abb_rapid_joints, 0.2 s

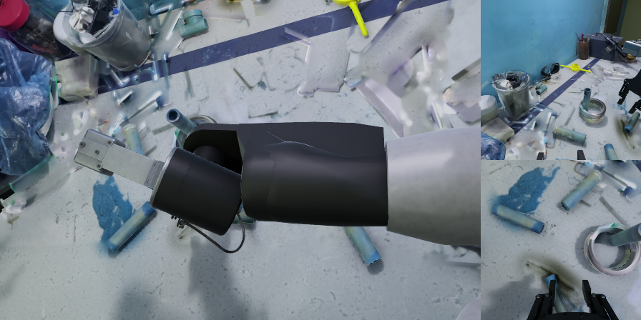R joints 48 39 -78 -123 92 59 -43, 298 23 85, 24 40 -89, 85 -53 -1, 35. L joints 39 51 -30 -102 -38 2 -64, 345 309 170, 52 -76 -38, -82 -57 0, 45. Camera 126 -244 685, 31 28 -91, -10 -94 -33
T_ROB_R: MoveAbsJ [47.9,39.1,-77.9,-123.0,91.5,58.5,-42.9], vmax, fine, tool0;
T_ROB_R: g_MoveTo 34.7;
T_ROB_L: MoveAbsJ [39.2,50.7,-30.0,-102.4,-38.0,1.9,-63.6], vmax, fine, tool0;
T_ROB_L: g_MoveTo 45.4;

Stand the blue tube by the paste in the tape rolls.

T_ROB_R: MoveAbsJ [53.5,32.0,-78.4,-117.4,104.5,68.1,-50.1], vmax, fine, tool0;
T_ROB_R: g_MoveTo 39.2;
T_ROB_L: MoveAbsJ [39.2,50.6,-30.0,-102.4,-38.1,2.0,-63.5], vmax, fine, tool0;
T_ROB_L: g_MoveTo 43.7;
